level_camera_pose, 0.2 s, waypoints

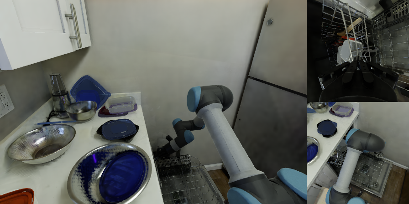R 28 784 786, -73 68 3, 68 73 -3, 1. Camera 534, 0 41 91, 100 -1 0
R507696447427568503568573497001

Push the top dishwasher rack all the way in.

R487696442426567502567574498000
